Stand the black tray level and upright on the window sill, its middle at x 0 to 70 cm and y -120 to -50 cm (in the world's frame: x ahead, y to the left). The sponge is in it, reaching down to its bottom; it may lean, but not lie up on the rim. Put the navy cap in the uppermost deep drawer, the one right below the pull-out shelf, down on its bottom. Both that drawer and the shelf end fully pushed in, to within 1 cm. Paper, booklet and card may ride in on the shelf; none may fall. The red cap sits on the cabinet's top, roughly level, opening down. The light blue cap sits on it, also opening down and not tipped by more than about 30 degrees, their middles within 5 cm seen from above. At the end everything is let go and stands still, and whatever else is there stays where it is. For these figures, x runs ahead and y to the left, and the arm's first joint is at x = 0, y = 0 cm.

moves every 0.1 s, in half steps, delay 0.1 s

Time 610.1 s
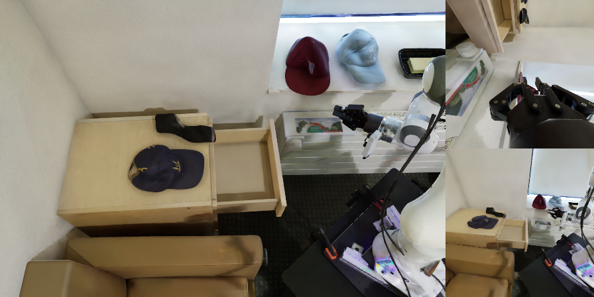C563 R604779431414514549488401507030e642655368

R414494464499478492500
R429492470499482492500
R428492468501482492500
R424494466501480490500
R418494463501480490500
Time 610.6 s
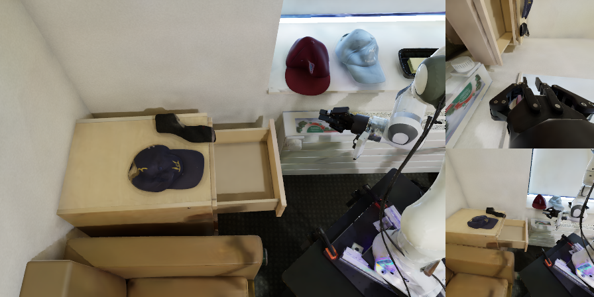C563 R590779426410516540485401508030e635653367

R432494469501482492500
R428494466501482492500
R426496464501482492500
R418498461501482492500
R434496467501484492500
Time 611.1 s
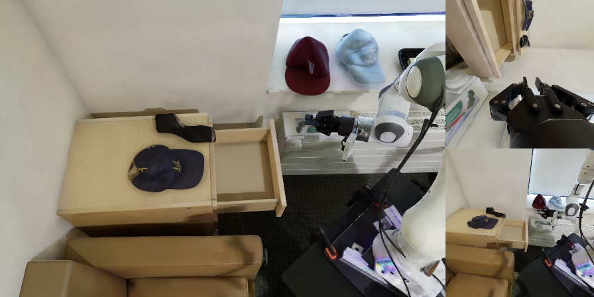C563 R576779420407519530482402507030e630651366

R430498464501486492500
R428498464503488492500
R422498463503488492500
R435498471503490492500
R434500469503492492500
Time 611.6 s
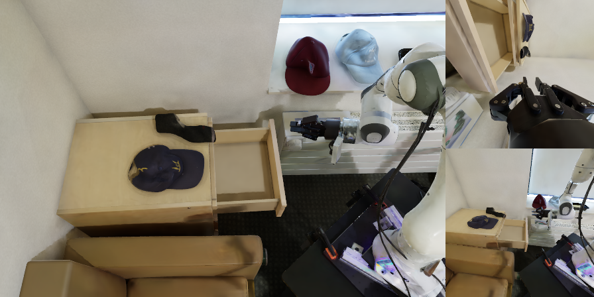C563 R561780412405522521479402507030e624650365

R430500468503492492500
R422502463505492493500
R436500469505492495500
R434502467505494495500
R432504467507494493500
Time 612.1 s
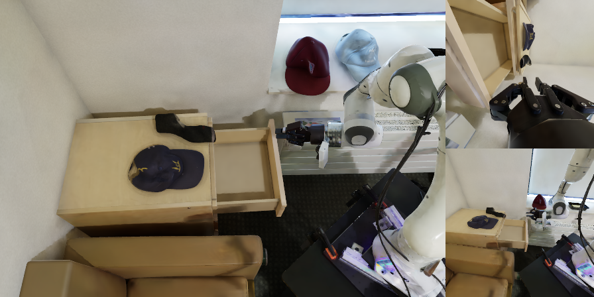C563 R548781405404524515477403507030e617650363

R426506462507494493500
R438506467507494495500
R434508465507496495504
R432510463507496495500
R427514460507496495500
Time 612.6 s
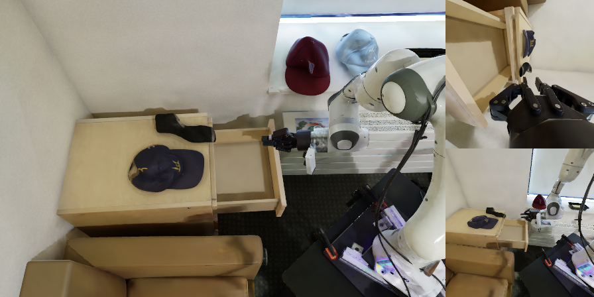C563 R535782398404526511475403506032e611650361

R438514465505496495500
R436518465505496495500
R432520465507498495500
R422522463507498495500
R433520471507498495500
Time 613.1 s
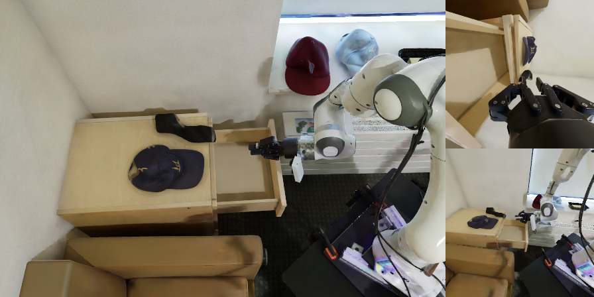C563 R523784389404528509473404506034e606650359

R427522470507496495500
R425522472506496497500
R417524469506496497500
R431522475506496497500e463524493
R424524480506498497500e459528492
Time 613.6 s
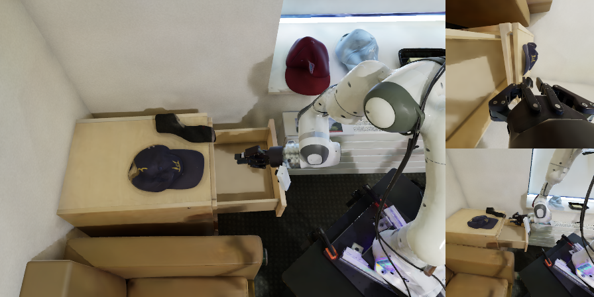C563 R510786381405529507471404505034e599653357

R423526488506498497500
R422526492506498497500
R428524494506498497500
R441522500506500497500
R451520508506500497500
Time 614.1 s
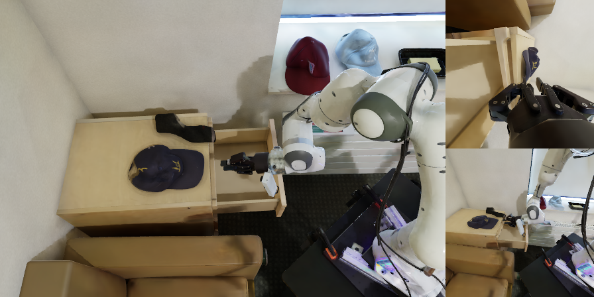C563 R498789376405530505470405504034e592656355

R458518511506500499500
R464516513
R466514514
R468514512
R468514510
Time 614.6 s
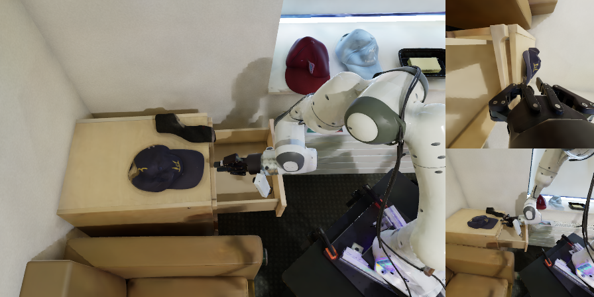C563 R493791376405530505470405504034e590659354

R468514510
R471512508
R477510509
R483508510
R487508510
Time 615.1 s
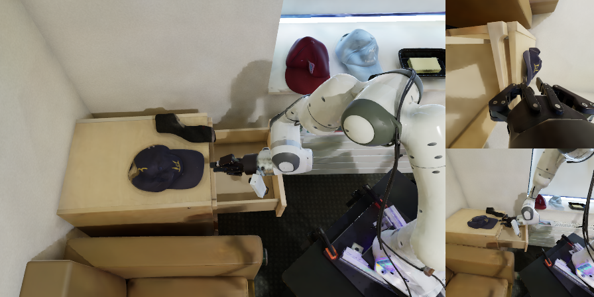C563 R490792376405530505470405503034e588661354

R489506511
R489504509
R493504505
R497502504
hold
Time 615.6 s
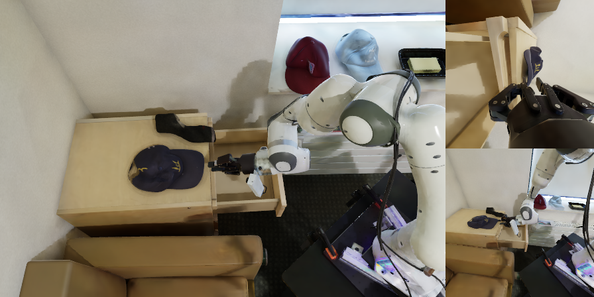C563 R488793377405531506469405502034e588662355

R504500503
R504498503
R502498502
R502498500
hold
